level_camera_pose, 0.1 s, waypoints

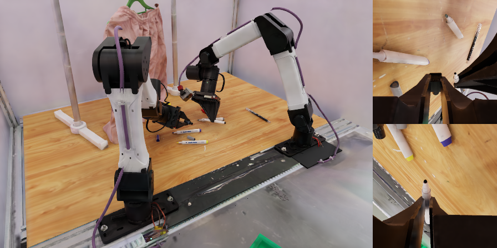R 92 471 810, -21 81 -54, 34 58 74, 8. L -9 473 796, 44 55 71, 36 -83 43, 12. Camera 532, 0 52 85, 100 0 0
R523618453479581446534558574008 L498618449544555571536417543012

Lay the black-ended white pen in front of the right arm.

R518613451474572436527569567000 L498614454535547581520412543000
